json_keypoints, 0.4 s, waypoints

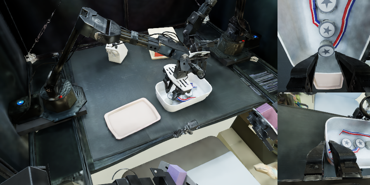R -144 -167 72, -86 8 -51, -3 98 20, 5. L -175 20 57, 2 5 -100, -100 -3 -2, 38. Camera -635 377 680, 62 -28 -73, -41 -91 0
{"right": {"points": [-40.9, -177.3, 133.4, -143.3, -179.6, 69.6, -143.9, -155.1, 74.6]}, "left": {"points": [-177.8, 14.8, 176.7, -204.0, 19.7, 56.2, -146.4, 21.3, 57.6]}}

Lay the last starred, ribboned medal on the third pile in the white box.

{"right": {"points": [-41.1, -176.0, 133.9, -143.2, -176.6, 70.1, -143.9, -157.0, 74.2]}, "left": {"points": [-177.3, 28.9, 164.7, -198.7, 29.2, 44.5, -153.8, 30.5, 44.9]}}
